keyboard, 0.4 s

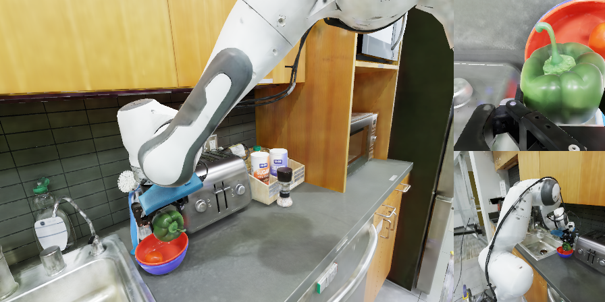R -195 334 518, -3 97 26, -81 13 -57, 77. Camera 438, -2 26 97, 100 7 0

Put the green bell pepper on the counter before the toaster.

> d5 r10 s5 x34
